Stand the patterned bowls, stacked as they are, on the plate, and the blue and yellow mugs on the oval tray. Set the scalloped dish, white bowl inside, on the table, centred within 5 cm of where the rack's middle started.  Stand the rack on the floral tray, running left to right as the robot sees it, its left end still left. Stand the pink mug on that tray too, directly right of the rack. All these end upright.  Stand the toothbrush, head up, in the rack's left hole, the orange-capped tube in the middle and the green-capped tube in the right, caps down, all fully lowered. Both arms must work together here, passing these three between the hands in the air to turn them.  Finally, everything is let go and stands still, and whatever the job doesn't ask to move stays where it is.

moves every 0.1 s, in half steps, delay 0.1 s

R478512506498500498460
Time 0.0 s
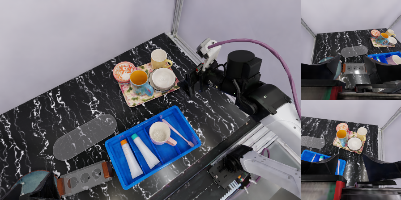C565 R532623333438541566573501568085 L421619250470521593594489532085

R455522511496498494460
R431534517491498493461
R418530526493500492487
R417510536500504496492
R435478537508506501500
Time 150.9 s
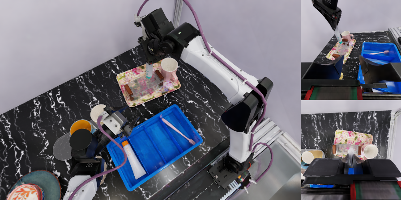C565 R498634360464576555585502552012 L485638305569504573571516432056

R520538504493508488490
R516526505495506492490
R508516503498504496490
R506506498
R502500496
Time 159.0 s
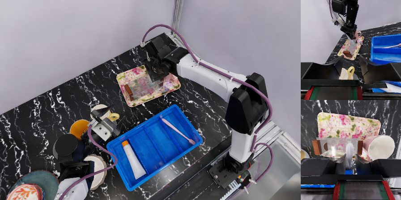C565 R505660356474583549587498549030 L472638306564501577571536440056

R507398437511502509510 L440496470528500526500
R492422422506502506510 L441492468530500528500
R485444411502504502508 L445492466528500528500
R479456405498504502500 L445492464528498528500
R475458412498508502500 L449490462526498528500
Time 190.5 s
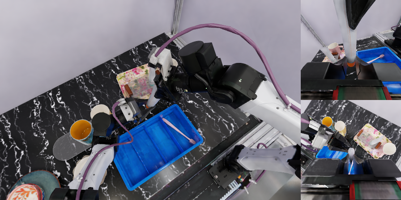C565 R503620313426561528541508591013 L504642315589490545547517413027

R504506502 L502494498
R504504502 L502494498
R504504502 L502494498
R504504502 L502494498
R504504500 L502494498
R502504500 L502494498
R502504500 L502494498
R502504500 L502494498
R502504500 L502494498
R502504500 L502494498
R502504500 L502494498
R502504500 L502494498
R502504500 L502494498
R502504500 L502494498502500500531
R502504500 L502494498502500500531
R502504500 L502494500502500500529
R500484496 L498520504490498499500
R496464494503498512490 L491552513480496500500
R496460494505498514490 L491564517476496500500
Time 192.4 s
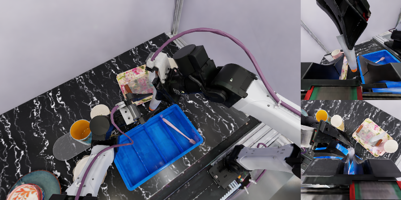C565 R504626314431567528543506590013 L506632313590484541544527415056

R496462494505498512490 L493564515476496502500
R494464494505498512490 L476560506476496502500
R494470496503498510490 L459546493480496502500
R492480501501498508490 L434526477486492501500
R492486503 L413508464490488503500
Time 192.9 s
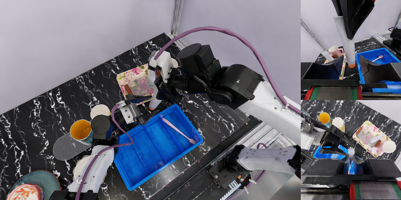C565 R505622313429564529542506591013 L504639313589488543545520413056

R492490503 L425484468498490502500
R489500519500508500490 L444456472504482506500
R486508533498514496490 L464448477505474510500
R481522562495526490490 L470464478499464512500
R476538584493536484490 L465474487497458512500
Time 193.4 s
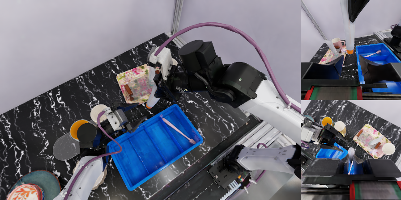C565 R503619314427561529542507590013 L493641307584492553554514417056

R484544575493534484490 L470486496497464510500
R490546579493538483490 L470496498495464510500
R492542581493540483490 L472500496493464511500
R494530575495536484490 L477498494495468510500
R496542579493538481490 L479488494499472510500
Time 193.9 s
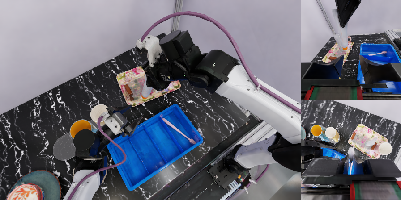C565 R496622327436566539558508581013 L488640306572499570569514429056

R502554578488542477490 L480484496501476510500
R505550566490538477490 L482490495501482508500
R505556572488540475490 L488490495502488506500
R511558569488540473490 L492490495504492506500
R513550563488538477490 L495488492504496506500
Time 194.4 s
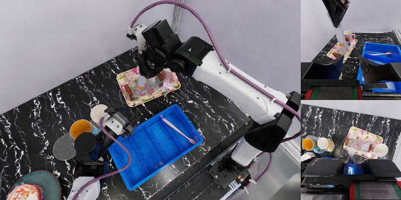C565 R491626341447570548572507569013 L485640306563503577576514437056

R516556557490536477490 L499486492504498504500
R523558544488532475490 L499482492506500504500
R521552541490530477490 L501482492506500504500
R523550536490526477490 L502488496
R528550524490522477490 L500494498
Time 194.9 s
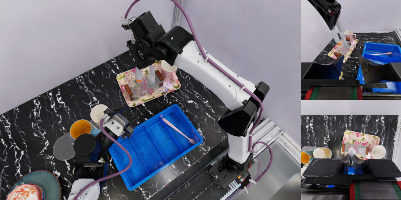C565 R487629352458573553582505557013 L485638305562503578577517438056

R531550514490518479490
R533552506493514481490 L498506500
R530552502493512483490 L498504500
R528554504495510482490 L500504500
R527558506495510482490
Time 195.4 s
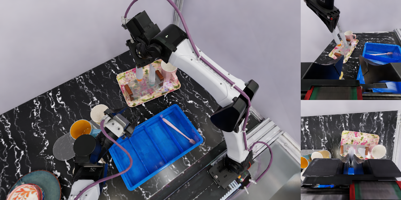C565 R487632354463576554585504552013 L485638305562503578577518438056

R525552508497508484490
R525544508497508486490
R525538506497508486490
R525534506499508486490
R524532504499508488490
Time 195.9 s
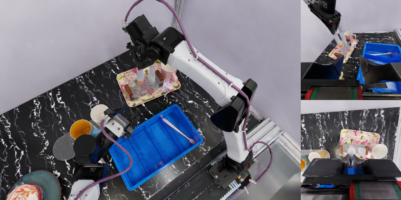C565 R488636355465577553586504551013 L485638305562503578577518438056

R524532504499508486490
R524530502497508486490
R522518502499506490490
R518516501497504492490
R514516497497502492490
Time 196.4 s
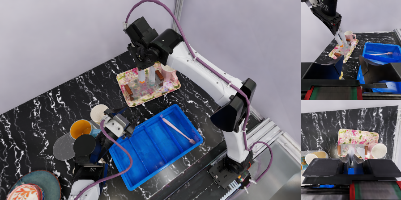C565 R489638356469578554587501549013 L485638305562503578577518438056

R508504497
R504500496
R502500496
R500500496
hold
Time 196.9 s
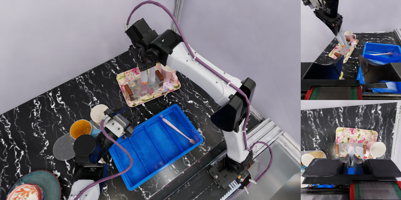C565 R491640356471579554588499548013 L485638305562503578577518438056

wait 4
R498504500
R498510500
R498512500
R496514502
R494510504
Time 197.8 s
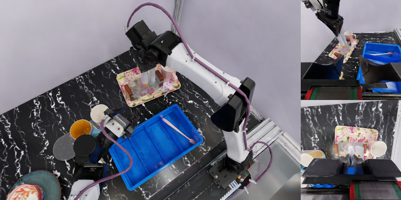C565 R492642355472580553588498548013 L485638305562503578577518438056

R496514502
R496512502
R496508502
R496502502504500506490
R496498502504500506490
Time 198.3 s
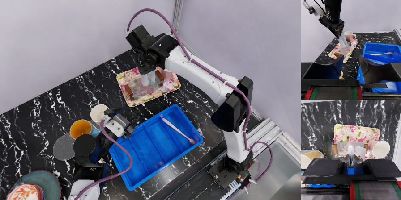C565 R491647355473581552588498548013 L485638305562503578577518438056

R496498502504500506490
R496496502504500506490
R498498500504500506490
R498496500504500506490
R498494500504500506490
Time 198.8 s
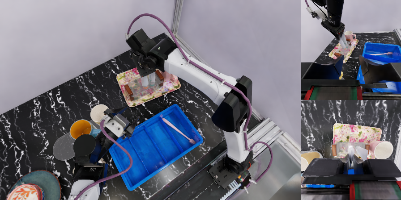C565 R491650355473581552588498548013 L485638305562503578577518438056

R498494502504500506490
R498498502504500506490
R498496502504500506490
R498496500504498506490
R498496500504498506490
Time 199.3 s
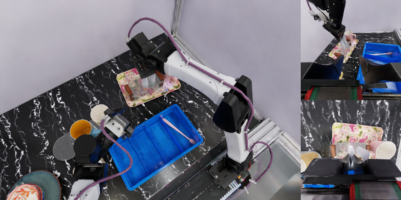C565 R491653355473581552588498548013 L485638305562503578577518438056

R498496500504500506490
R498496500504500506490
R498502502
R496504502
R496508502
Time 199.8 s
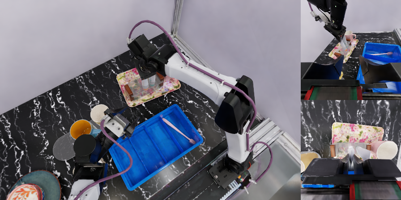C565 R492654355473580553588498548013 L485638305562503578577518438056

R496516502
R498518502
R498518500
R498518500
R500518500
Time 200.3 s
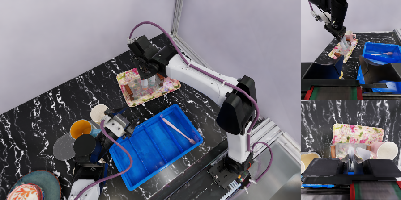C565 R491654355471579554588499548013 L485638305562503578577518438056

R500518500
R502518498
R502516498
R502516498
R502516498
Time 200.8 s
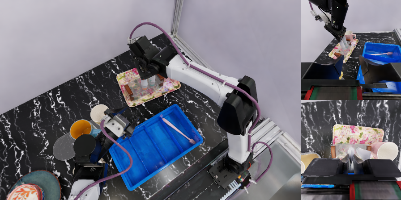C565 R491654356470578555588500548013 L485638305562503578577518438056

R502516498
R502516498
R502516498
R502516496496500496518 L500500496506502506484
R502516496496500496518 L499500492513506511484
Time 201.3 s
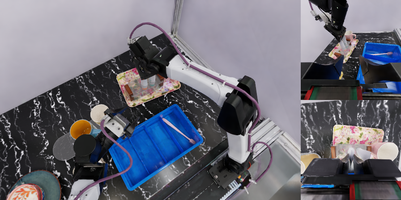C565 R491654356470578555588500548014 L485638305562503578577518438054

R511502481496500496515 L501500484524512520488
R520484466 L504492478534516528500
R528458450 L506486471543520533500
R536424439 L506480469549522534500
R522408452507500508500 L502472478542518527500
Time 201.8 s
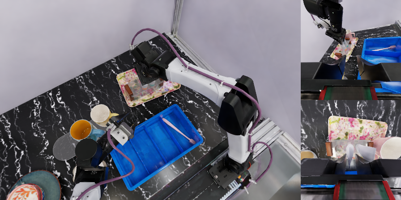C565 R495660352475582551588497548030 L486642302566503575570533436041

R522404444507498508490 L500466478544518525500
R529424434504496504490 L496466478544518527500
R533452435500496498493 L496470478540514523500
R539470427496492494500 L496472476538514523500
R541478429493488492500 L498470476540514521500
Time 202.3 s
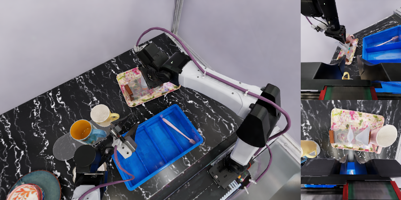C565 R500651341473582550586498551020 L487641298573500568558554439041

R548490420491486489500 L498470474540514523500
R550492414489482489500 L496468472542514523500
R545492410487478489500 L498468470542514523500
R545494410487476489500 L498466470542514523500
R545496410487476489500 L498464468544514523500
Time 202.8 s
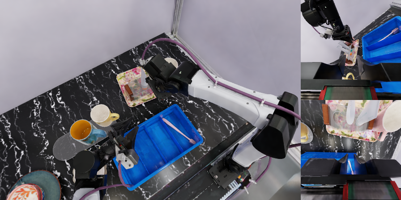C565 R510654328478588542582494557020 L487641294578498562546571446041

R547500408485476489500 L498462468546514523500
R547500410485476489500 L497462466546514523500
R547500410485476489500 L499462464546514523500
R546500412485476489500 L499462464546514523500
R542500419487478489500 L499462464544514521500
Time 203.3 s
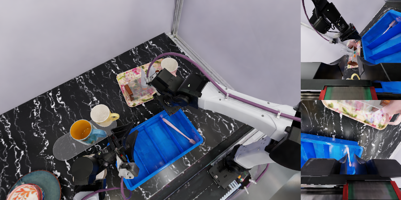C565 R519658313482593531574492567020 L488641289583496556532585458041

R530494440489482493500 L498460472535510515500
R526492448492486495500 L498462470537510515500
R523492454492488497500 L500464468539512517500
R525494454492488497500 L499466464541512517500
R517488465494490498500 L496468472533508514500
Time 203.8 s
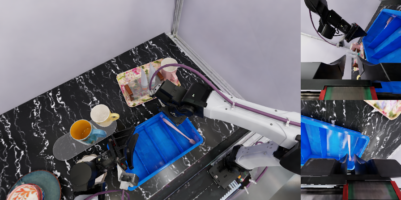C565 R525661303486596524568492573020 L489640285587495549522593472041

R510484475496492500500 L496470472531508514500
R503482484498494500500 L496470472531508512500
R503484486498494502500 L496472470531508512500
R501484486498494502500 L498472470531508512500
R501484488 L496476478525506510500
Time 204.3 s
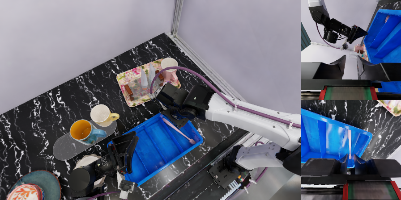C565 R527661301486597522566493574020 L490638281589494544514598485041

R501484488 L496476478525506510500
R499486492 L494476478525506510500
R498490498 L494478478523506510500
R496494502 L495478482519504507500
R494494504 L493478488512502505500
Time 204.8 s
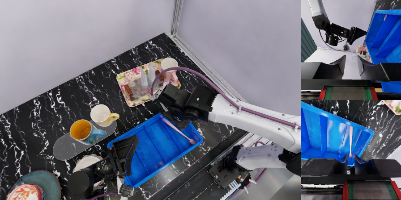C565 R528660299486597520565494576020 L490638278591494540509599495041

R494494504 L493478490510502503500
R494494504 L493480492508500501500
R494496504 L491482493
R496498504 L494484494
L496490496
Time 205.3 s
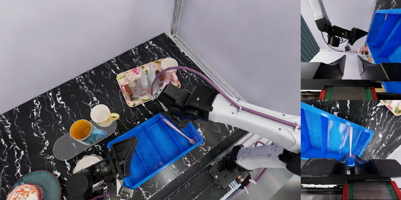C565 R527659299485597520565494576020 L490636277592493540508600500041

L498496498
hold
hold
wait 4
R498520502
R498542504504502500500
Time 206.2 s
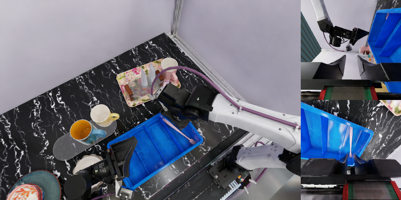C565 R527659299485597520565494576020 L489635276592493539507600501041

R500562504
R508580501
R510582503
R506578506
R507576508
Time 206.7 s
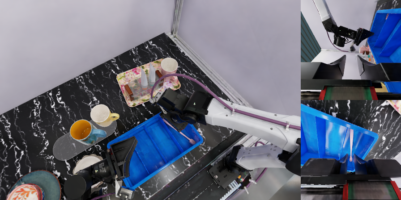C565 R527668299484596521565494576020 L489635276592493539508600501041

R506574506
R508568505
R508564505
R510554503
R512550503
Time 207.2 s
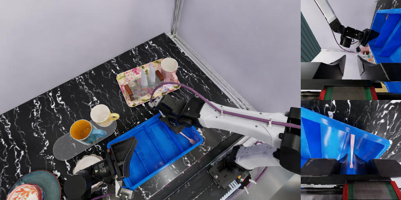C565 R526678300483596521565494576020 L489635276592493539508600501041

R516546501
R518546501
R518540501500502494500
R518532499500502494500
R518526497500500494500
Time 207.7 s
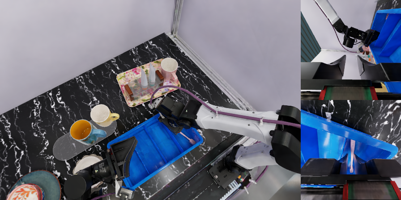C565 R525682301482596522565494576020 L489635276592493539508600501041

R520524497499500492500
R524524494497500492500
R524524494497502492500
R522520494497502492480
R514512497500502494480
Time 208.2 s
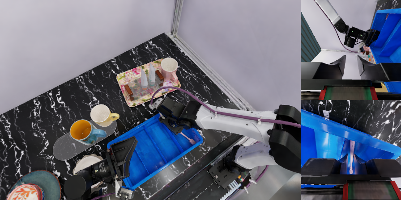C565 R527684300483596522564494576016 L489635276592493539508600501041

R504504500502500498488
R504504500502500498491
R504504500502500498491
R504504502502502498491
R506498502495498492491
R506492500491496487491
R506478500482494475491
R506462498474494468491
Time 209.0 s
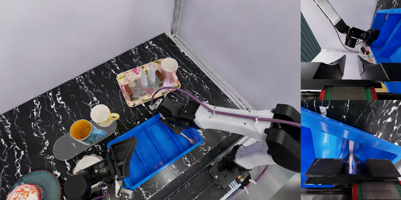C565 R527685300486597520564493577010 L489635276592493539508600501041

R508444495471494466491
R511432489472492468491
R513412485478492478491
R517398481483490485491
R518388479487490491491
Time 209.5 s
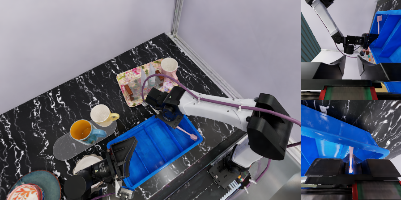C565 R526676302503600509559491580010 L489635276592493539508600501041

R520384478490490495491
R520386478492490497491
R520392476494490498491
R518418477494494500491
R518444479494496500491
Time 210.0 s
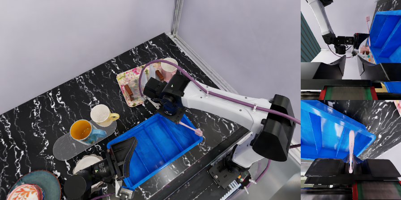C565 R527661302505600507555491583010 L489635276592493539508600501041

R517462481494498500491
R509466483
R505468486
R503468488
R501470490
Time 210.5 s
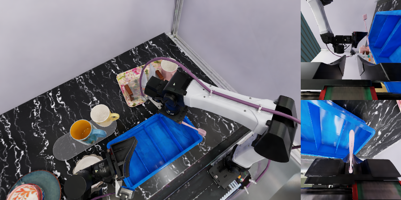C565 R529659301507600505554491584010 L489635276592493539508600501041

R499478492
R500490494
hold
R498504500
R498504502
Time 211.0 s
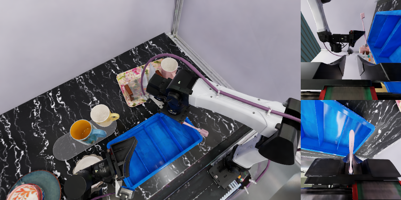C565 R529655299505600505554494584010 L489635276592493539508600501041

R498504502
R498504502
R498504502
R498504502
R498504502
R498504502
R498504502
R498504502
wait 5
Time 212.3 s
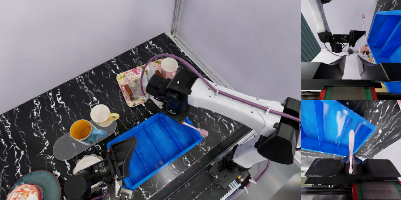C565 R529655299505600504554494584010 L489635276592493539508600501041

hold
R494494494496504506491
R489488489493506513491
R476476480484512525491
R468464470479516536491
R461454465475522544491
R457446459474524548491
R451442458474524552491
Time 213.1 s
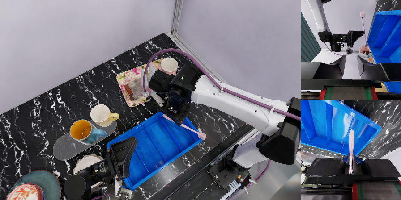C565 R526653296494600494560508580010 L489635276592493539508600501041

R449442456472524552491
R449446456470524552491
R448448454468524553491
R450452452468524551491
R452452451466524551491
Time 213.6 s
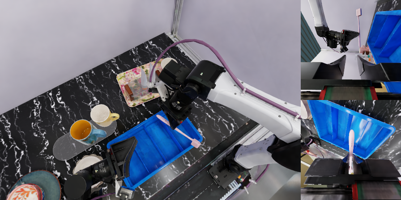C565 R519644290466592483564536568010 L489635276592493539508600501041

R453454455468522549491 L515500511
R457456461471520544491 L528498520
R461460467475516540491 L536496527
R468470476482510531491 L530492528
R475476482486508525491 L524488530
